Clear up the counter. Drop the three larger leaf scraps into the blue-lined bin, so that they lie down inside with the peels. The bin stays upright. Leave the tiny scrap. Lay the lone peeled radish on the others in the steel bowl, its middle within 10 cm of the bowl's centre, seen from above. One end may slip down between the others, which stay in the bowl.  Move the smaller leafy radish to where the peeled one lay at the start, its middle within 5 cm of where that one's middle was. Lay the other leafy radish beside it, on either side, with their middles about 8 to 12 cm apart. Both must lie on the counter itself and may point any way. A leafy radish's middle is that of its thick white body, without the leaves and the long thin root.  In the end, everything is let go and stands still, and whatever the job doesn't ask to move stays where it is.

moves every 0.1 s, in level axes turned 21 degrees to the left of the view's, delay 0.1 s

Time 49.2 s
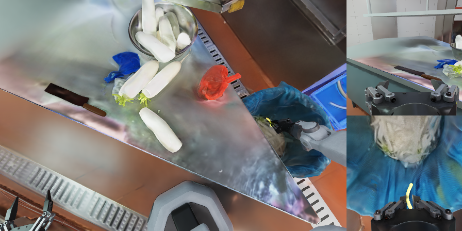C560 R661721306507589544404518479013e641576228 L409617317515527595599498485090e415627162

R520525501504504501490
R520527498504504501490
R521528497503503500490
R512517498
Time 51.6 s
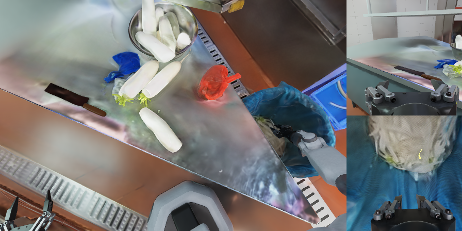C560 R676746301509586551402517488031e630612220 L409617317515527595599498485090e415627162

hold
hold
hold
hold
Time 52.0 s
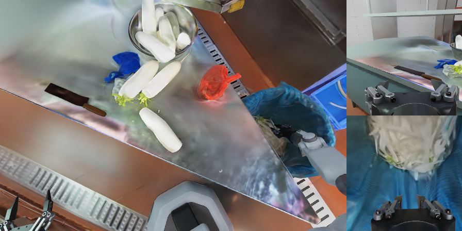C560 R676746301509585551402517489031e630612220 L409617317515527595599498485090e415627162

hold
hold
hold
hold
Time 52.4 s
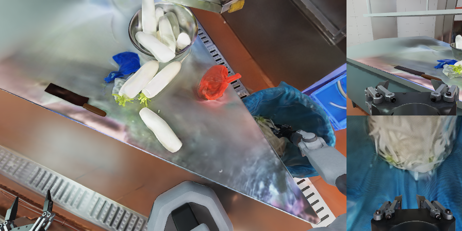C560 R676746302509585551402517489031e631610219 L409617317515527595599498485090e415627162

hold
R494488502499499500500
R488476504
R480460507499497500500
R471453507498495501500
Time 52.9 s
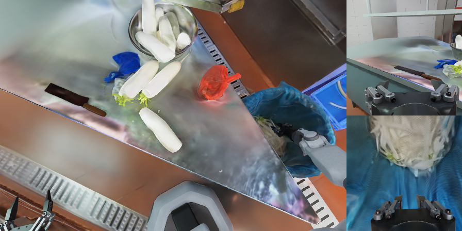C560 R674736303509585551402518489031e635599219 L409617317515527595599498485090e415627162

R467449508497494501500
R466450507497495500500
R468458504497495501500
R474475499497495501500
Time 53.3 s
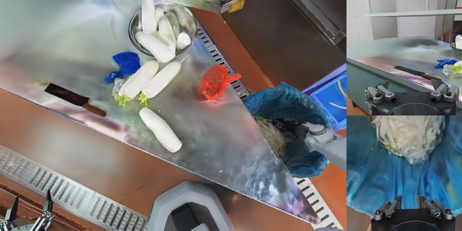C560 R663715308507586550403517483031e642576223 L409617317515527595599498485090e415627162

R475468499497497500500e476425617
R472454504498497500500e463411636
R466442508497496500500e451396651
R462432512497495500500e438384665
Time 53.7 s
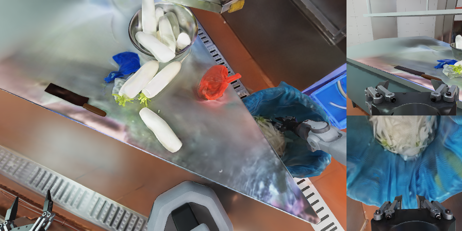C560 R656703307505588546403516480031e642564220 L409617317515527595599498485090e415627162

R463433516499495501500e427374686
R464443514500495501500e416366708
R466450510499496500500e404352724
R463451510498496500500e392338735
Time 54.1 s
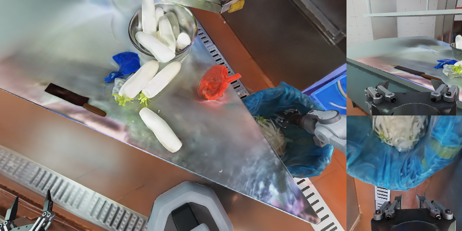C560 R643678312503589545405516475031e639557207 L409617317515527595599498485090e415627162

R461453511498496500500e378323743
R459457511498496500500e364311748
R459461510498496500500e350298749
R463469509499497500500e341291748
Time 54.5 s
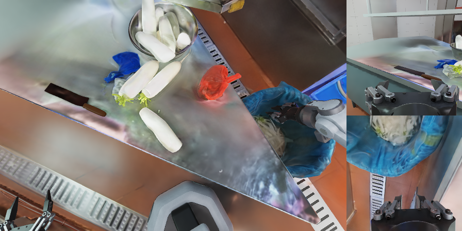C560 R628660316501591541406515470031e638555203 L409617317515527595599498485090e415627162

R467476508499498500500e331283746
R467482506498498500540e321276743
R467484506498497499540e311269739
R466487505495498498540e302263737
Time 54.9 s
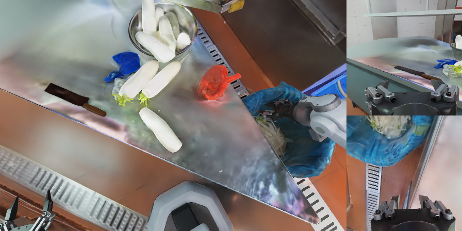C560 R616651320499590544406515468062e639556204 L409617317515527595599498485090e415627162

R464488505493499498528e293259735
R457488507492500497516e285256736
R443486510491500497507e278253736
R428485513490500497500e272251737
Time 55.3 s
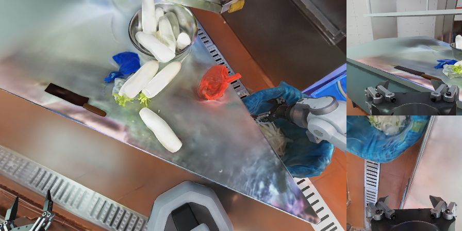C560 R614651320499590544407515467089e639556204 L409617317515527595599498485090e415627162

R428485513490500497500e273252737
R429485514491500497500e273252737
R429484514491500497500e273252736
R429484514491500497500e274252736
R429484514491500497500e274252736
R429484514491500497500e274252735
R429484514491500497500e274252735
R429484514491500497500e274252735
R429484514491500497500e275252735
R429484514491500497500e275252735
R429484514491500497500e275252735
R429484514491500497500e275252735
R429484514491500497500e275252735
R500500500500500500500
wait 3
R493498502502504500500
R485496503503509500500
R472494505505512501500
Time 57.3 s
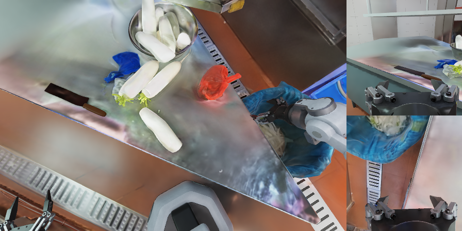C560 R612650320503589546405516475089e639557206 L409617317515527595599498485090e415627162

R466492507506514500500
R461492507505511500500e507522525
R461492507504508500500e507522532
R462492508503507501500
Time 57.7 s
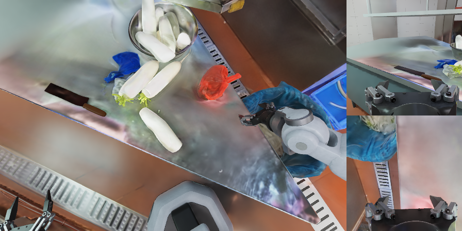C560 R599647323513585550402518494089e641563215 L409617317515527595599498485090e415627162

R462494507501505501500
R464494508
R464493509500501500500
R465493509499501500500
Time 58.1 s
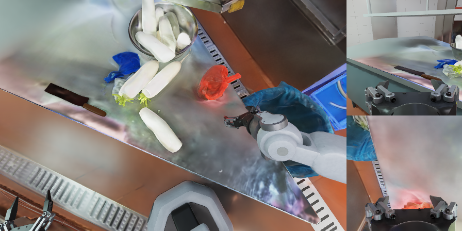C560 R585646325516586549402518500089e642567233 L409617317515527595599498485090e415627162

R464494509498499500500
R466494510498498500500
R466494511498498500500e487492548
R467494510497498500500e484487546
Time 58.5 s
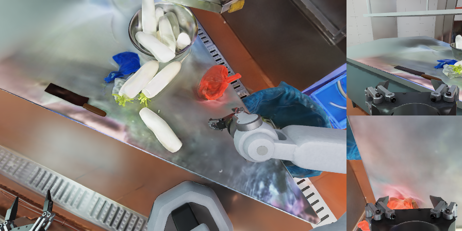C560 R569644328514588546402518497089e638568253 L409617317515527595599498485090e415627162

R469494510496497499500
R468496510496496500500
R467495510496496500500
R468495510496496500500e476478536
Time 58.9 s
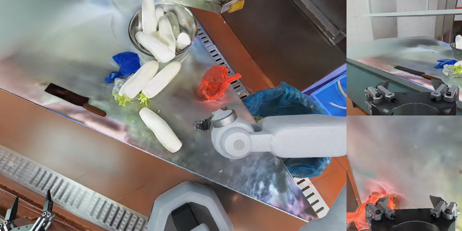C560 R556643330513591540402519489089e630563271 L409617317515527595599498485090e415627162

R467494511497496500500e474472534
R470494511497497499500
R468496510496497500500
R468496510496497500500e470475526
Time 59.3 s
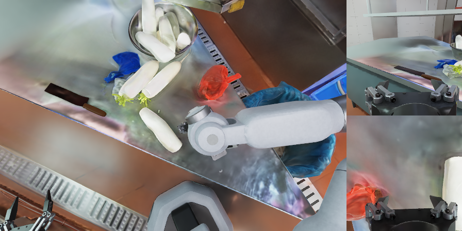C560 R542642333511593535403518482089e619555284 L409617317515527595599498485090e415627162

R467494511496496500500e467469524
R469494512496496500500
R469495511496497500500
R467495510496497500500e464474517
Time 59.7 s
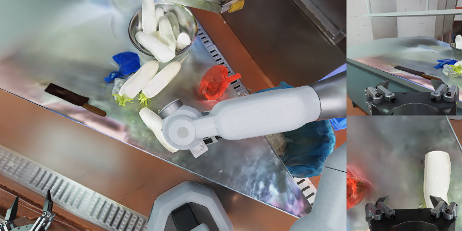C560 R528640336509595529405516474089e606547294 L409617317515527595599498485090e415627162

R466496510496496500500e462469515
R484495510
R486498508499499500500
R482499506497498500500e475481505
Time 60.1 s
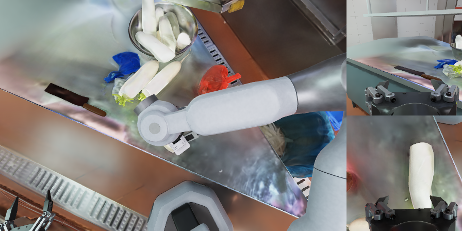C560 R518639338508596525406516469089e594539299 L409617317515527595599498485090e415627162

R483499505e476477503
R490498508500500499500
R490501505499499500500
R489502504
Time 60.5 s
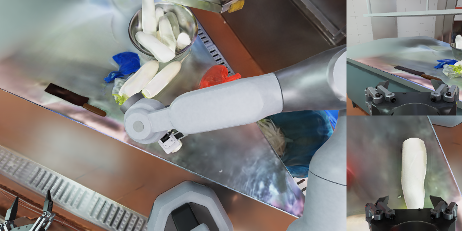C560 R512640340507597523407515466089e587534300 L409617317515527595599498485090e415627162

R492503503499500500500e486489501
R493504502498500500500e486488500
R497503505
R498502504
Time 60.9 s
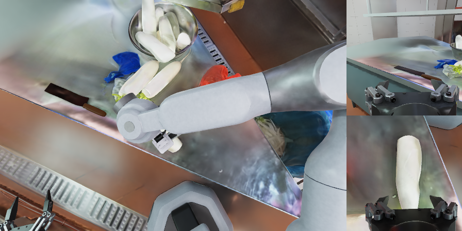C560 R509641340507598521407514465089e582533301 L409617317515527595599498485090e415627162

R499504502
R501506501
R501506501e498496499
R500503501e498495498
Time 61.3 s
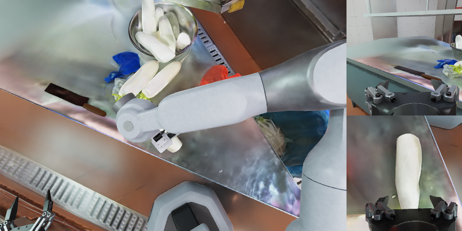C560 R509644340507598520407514465089e581533302 L409617317515527595599498485090e415627162

R501499502
R500499502
R500499502
R500499502
R500499502
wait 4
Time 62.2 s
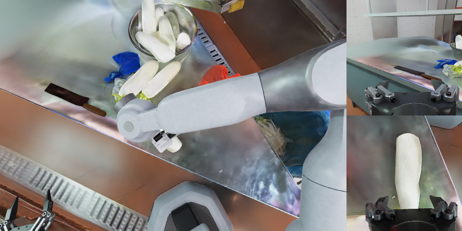C560 R509644341507598521407514465089e581533302 L409617317515527595599498485090e415627162

R502510499
R504521498
R506528495
R505526495
R503517496
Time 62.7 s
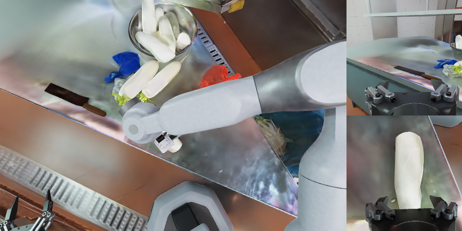C560 R510652341507597521407514466089e581536303 L409617317515527595599498485090e415627162

R502514497
R502513498
R503513497
R502511498
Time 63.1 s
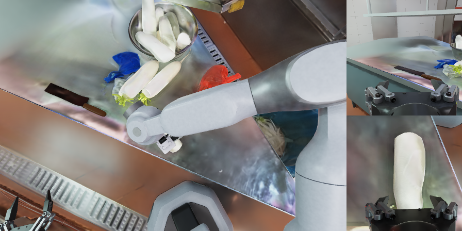C560 R511657340507597521407514466089e581539304 L409617317515527595599498485090e415627162

R501510498
R501509499
R501506499
R501506499
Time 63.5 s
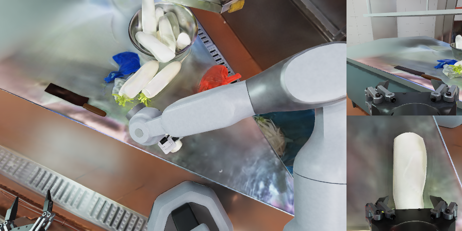C560 R512659340507598521407514466089e581540305 L409617317515527595599498485090e415627162

R501508499
R501508498
R500504498500499500460
R499502499500499500460
